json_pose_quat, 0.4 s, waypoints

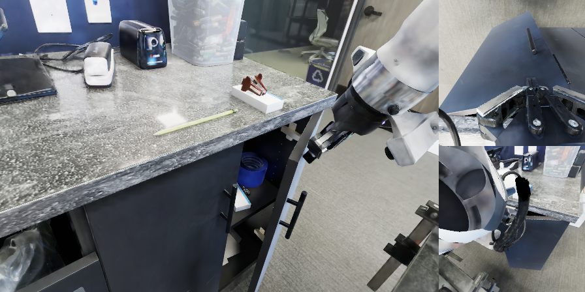R 559 -62 330, 38 -1 -93, -7 100 -4, 0. Camera 353 344 612, 64 -52 -56, -58 -81 9
{"arm": {"position": [0.559, -0.062, 0.330], "rotation": [0.192, -0.036, 0.981, -0.012], "gripper": 0.000}}

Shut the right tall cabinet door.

{"arm": {"position": [0.619, -0.074, 0.274], "rotation": [0.253, -0.048, 0.965, -0.039]}}
